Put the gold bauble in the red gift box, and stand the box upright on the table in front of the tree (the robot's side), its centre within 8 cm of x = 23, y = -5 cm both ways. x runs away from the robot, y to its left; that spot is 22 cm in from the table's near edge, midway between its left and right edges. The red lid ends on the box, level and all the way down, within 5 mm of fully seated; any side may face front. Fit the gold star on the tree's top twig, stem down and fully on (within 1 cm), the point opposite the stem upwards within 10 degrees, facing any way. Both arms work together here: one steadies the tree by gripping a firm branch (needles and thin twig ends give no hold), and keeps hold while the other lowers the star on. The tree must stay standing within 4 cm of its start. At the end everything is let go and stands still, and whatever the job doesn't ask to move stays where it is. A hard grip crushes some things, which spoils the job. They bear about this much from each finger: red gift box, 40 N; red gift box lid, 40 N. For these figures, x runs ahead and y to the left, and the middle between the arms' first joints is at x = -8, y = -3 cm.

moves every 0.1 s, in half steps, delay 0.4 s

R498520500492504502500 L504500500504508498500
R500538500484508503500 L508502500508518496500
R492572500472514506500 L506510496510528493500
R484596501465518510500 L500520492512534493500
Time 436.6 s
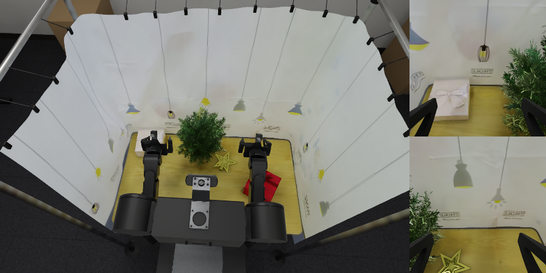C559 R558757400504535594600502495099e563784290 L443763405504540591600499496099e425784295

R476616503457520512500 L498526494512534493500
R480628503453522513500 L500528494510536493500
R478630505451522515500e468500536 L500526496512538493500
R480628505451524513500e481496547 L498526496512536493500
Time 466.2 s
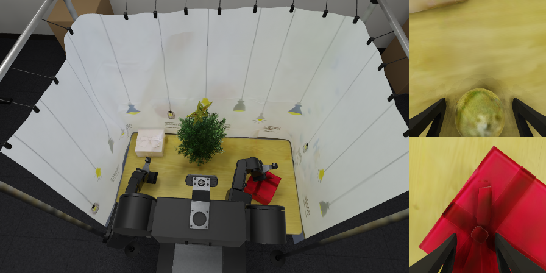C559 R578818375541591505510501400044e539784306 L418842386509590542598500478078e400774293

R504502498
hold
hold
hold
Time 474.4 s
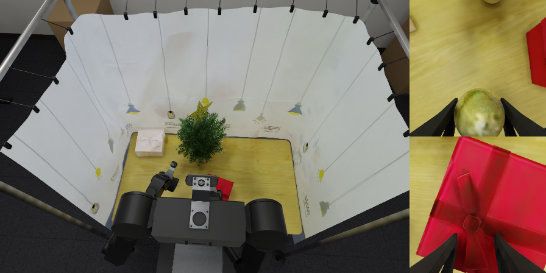C559 R508819350501591543600500499042e553784268 L457805363519591538589500455049e402775282

R502502500500500500486
R500502500500500500487
R500502498500500500489
R500502500500500500493
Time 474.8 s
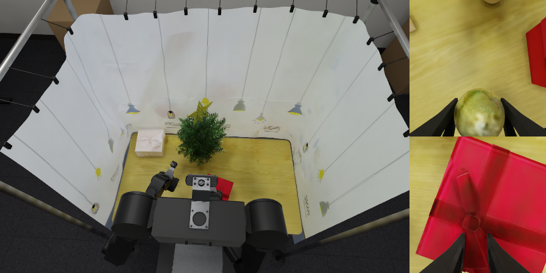C559 R508819350501591542600500499023e553784268 L457805363519591538589500455049e402775282

R500502500500500500493
R500496500500500500493
R500490500
R500480500
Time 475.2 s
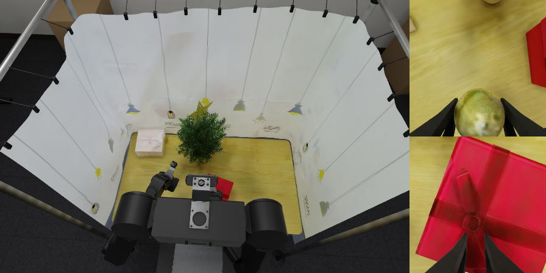C559 R508819350501591543600500499019e553784268 L457805363519591538589500455049e402775282

R500472502
R500460506
R498454508 Le484492509
R497444512508500502490 Le483492511
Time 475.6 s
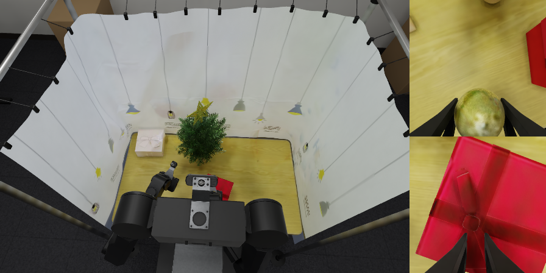C559 R509819349501591542600500499019e553784268 L457805363519590538589500455049e402775282

R497440514508500502490
R495434516510500503490 L502494508
R495430516512500505490 L502496506
R523434519514502505490 L522500501
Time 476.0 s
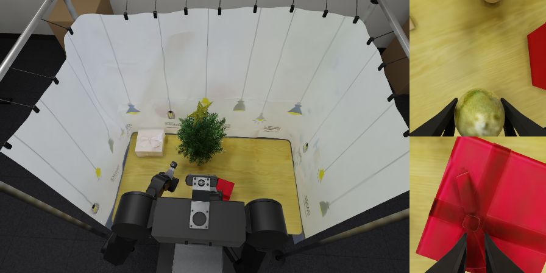C559 R509816347503592538600497499019e553784268 L457806362519591537589500454049e401774282

R555442519514502505490 L544502497500502500490
R599456516514502503490e571484478 L586502493e549528523
R637468514514502497490e602474468 L610504490500504496490e570536528
R645472506512506499490 L631508486498510494490
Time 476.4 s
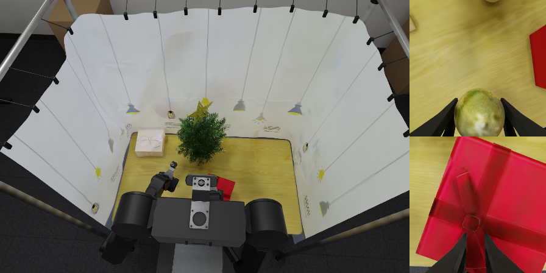C559 R509809347502592539600498500019e554783268 L457805363519591538589501455049e401774283

R641470508514502497490 L633514484496508498490
R633468510514502495490 L637514484496506498490
R621470509512502495490 L639514484496506496490
R589472507510500497490 L625516485496506498490
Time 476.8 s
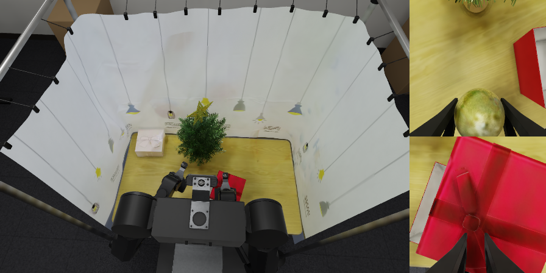C559 R530806348499590543600502500019e569779263 L475804362520590539588501452049e413780288

R566472506510500497490 L613516486496506500490
R537474508508498500490 L583514487496506500490
R527476509506498500490 L563512488
R511476509508498500490 L538510496
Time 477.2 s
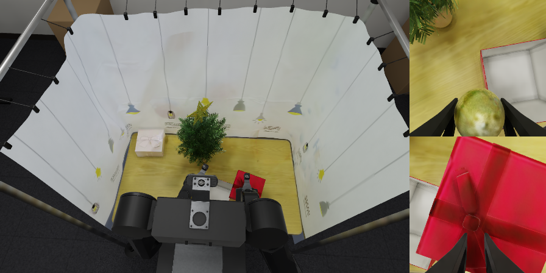C559 R551805348500589546600500499019e587771259 L498805361522590538586500449049e431785291

R506478508508500500490 L532508496
R498480506 L520506497
R498478508 L510506497e501500510
R496478508 L506504498e497500510
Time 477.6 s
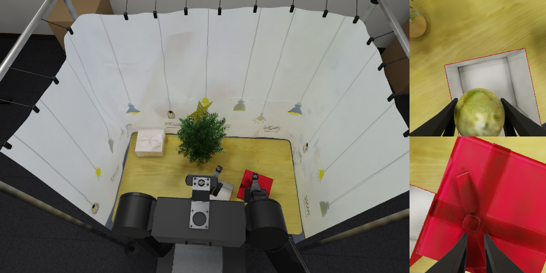C559 R559804348501588547600500499019e594766257 L512806359523590536585499447049e443786293

R496478508 L504504498
R498482508 L500508496
R500488506 L500508496
R500494504 L500508496
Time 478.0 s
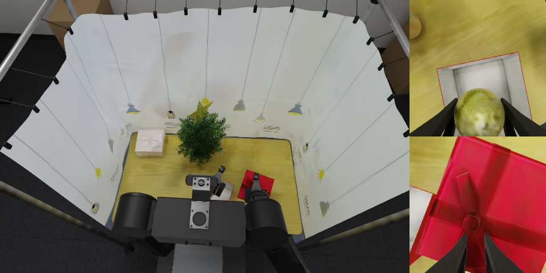C559 R560804348501588547600500498019e594765257 L515806359524590536585499447049e445786293

R500496502 L500506498
hold
hold
hold
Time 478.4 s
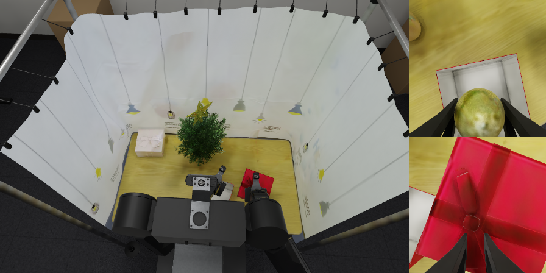C559 R559802349500587549600501499019e594765257 L516806359524590536585499447049e445786294

hold
L502522500
L504544500
L506584494
L507610490
L503618486494500506490
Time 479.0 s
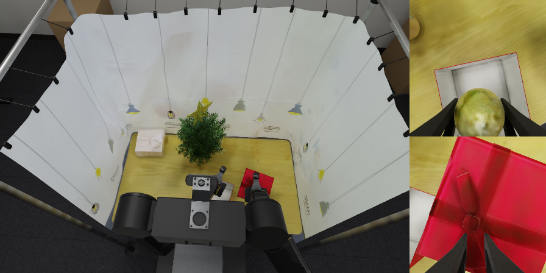C559 R559802349500587549600501499019e594765257 L517807359524590537585499447049e445786294

L503612484492498506490e499500512
L503586488492498502490e501500520
L504564500498504504490
L498540508
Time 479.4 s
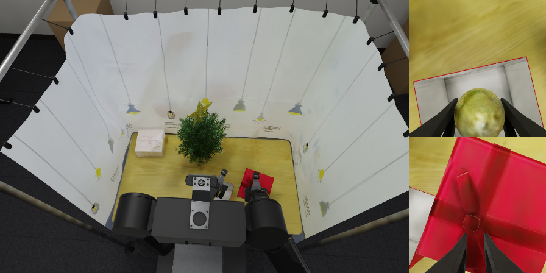C559 R559802349500587549600501499019e594765257 L519821360525588539584500446049e445786295

L498530504
L502514502498500500516
L504502504498498500516e501500512
L504496508500498498512
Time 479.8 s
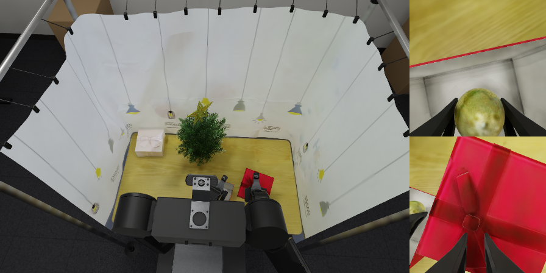C559 R559802349500587549600501499019e594765257 L520837359523590537584500446049e445786297

L506494506
hold
hold
hold
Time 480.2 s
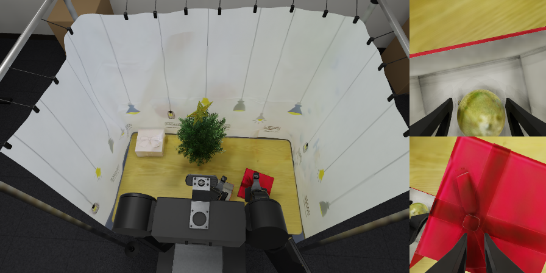C559 R559802349500587549600500499019e594765257 L520839360523590537585500447063e445786298

L498478496
L496456494
L498416492
L499390488
L491368482504500494500
L479358483506498494500e474498499
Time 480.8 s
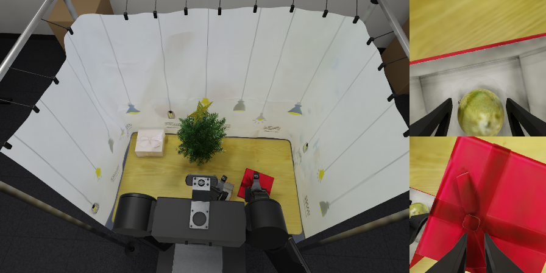C559 R559802349500587549600500499019e594765257 L519838359522591535585500447063e445786299

L432386498510492491500e439496489
L392422510512488491500
L355454514508482496500
L354464508506482498500
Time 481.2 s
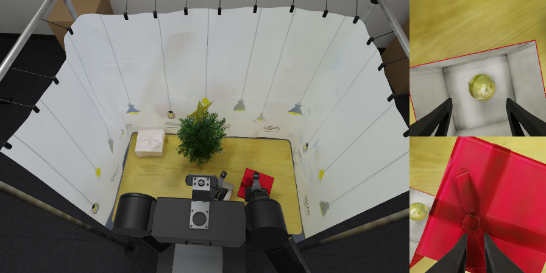C559 R559802349500587549600500499019e594765257 L515815356520592534586500448063e439785297

R479502491 L358460510506482496500
R459504482 L360458512508482496500
R420510465498496506490 L366464512508484498500
R395514454499498510490 L382470507506486498500
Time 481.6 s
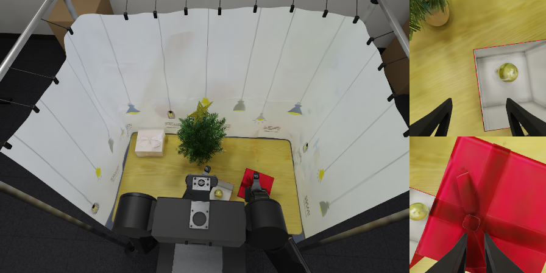C559 R559802349500587549600500499019e594766257 L494805359520589541589501454063e424783295

R407516453495498510490 L412476507506488500500e444468469
R428512464495498510490 L442482501502492500500
R467504482 L476490495
R481504487 L492494494
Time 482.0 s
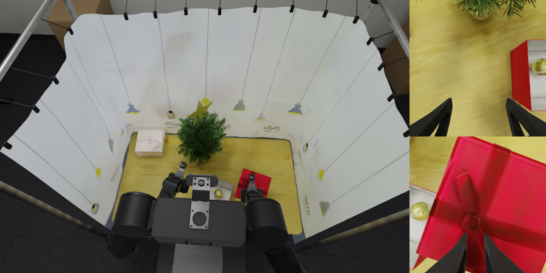C559 R553801347503586552600496500019e590768256 L468799362518587546593500464063e404776290

R487504491 L500498492
R490504493 L502500492
R490504493 L502500492
R490504493 L502500492
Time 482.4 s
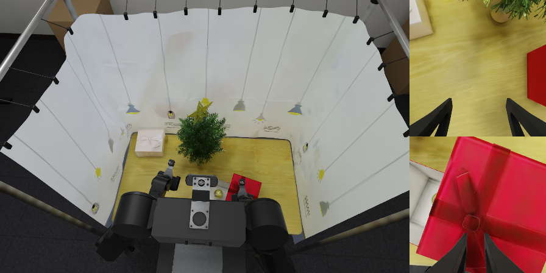C559 R543803342500586550600500501019e582771252 L457796363515586548595501469063e397772287

R490502495 L500498496
R494502496
hold
hold
hold
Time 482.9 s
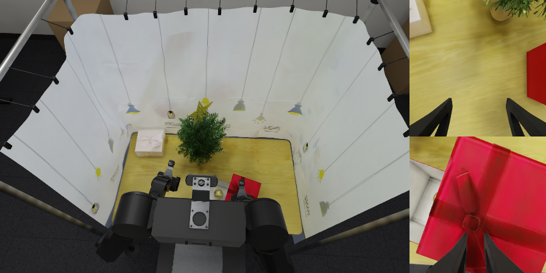C559 R542803341499587550600501501019e581771252 L457796363515587548595500469063e396772286

hold
R478500501
R456500503
R416502505
R396502510
R378506511
R376510509498496500490
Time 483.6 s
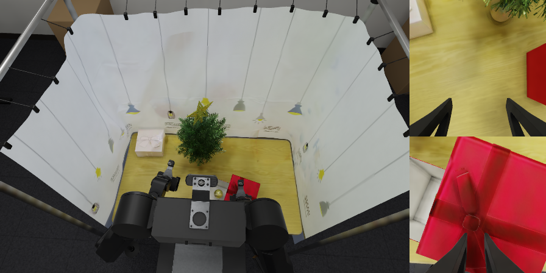C559 R537803340499587550600501500019e576773252 L457796363515586548595500469063e396772286

R414530507
R450546507e462508508
R490548505e494502506
R500544502
